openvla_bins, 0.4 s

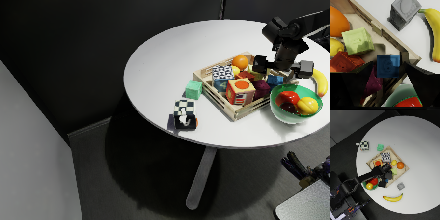R 429 -124 769, 23 42 88, 91 21 -35, 72. Camera 572, -10 -69 -72

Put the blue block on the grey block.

132 134 139 128 128 128 214
